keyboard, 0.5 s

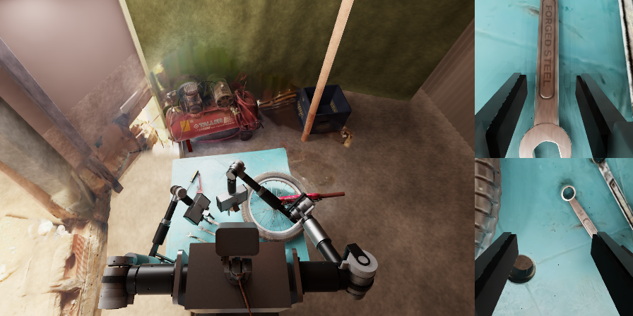R -21 1289 501, 1 98 -22, -86 -10 -49, 40. L -144 1414 497, 57 77 -27, -42 -1 -91, 28. Camera 1438, 0 84 55, 100 0 0

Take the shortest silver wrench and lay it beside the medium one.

R> x1 L> a8 r23 w2 x1
